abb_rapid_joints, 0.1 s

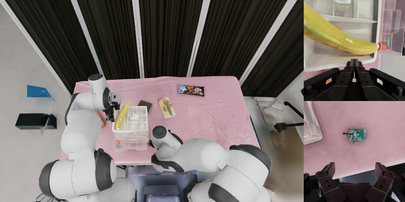R joints 25 -13 22 -165 0 155 15, 264 -5 107, 8 -3 -100, -24 -97 1, 76. L joints 1 -13 5 -137 -2 112 50, 404 284 246, -21 -7 -98, -98 -1 21, 2. Camera -99 26 1244, 53 1 -85, -1 -100 -2
T_ROB_R: MoveAbsJ [24.6,-12.7,22.0,-164.8,0.3,155.0,14.6], vmax, fine, tool0;
T_ROB_R: g_MoveTo 75.9;
T_ROB_L: MoveAbsJ [1.2,-12.9,4.6,-137.3,-1.6,112.1,50.4], vmax, fine, tool0;
T_ROB_L: g_MoveTo 1.6;

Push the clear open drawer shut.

T_ROB_R: MoveAbsJ [33.5,-27.0,24.0,-168.4,5.1,147.5,13.4], vmax, fine, tool0;
T_ROB_R: g_MoveTo 85.0;
T_ROB_L: MoveAbsJ [1.1,-12.1,4.6,-137.6,-1.8,112.9,50.8], vmax, fine, tool0;
T_ROB_L: g_MoveTo 0.5;
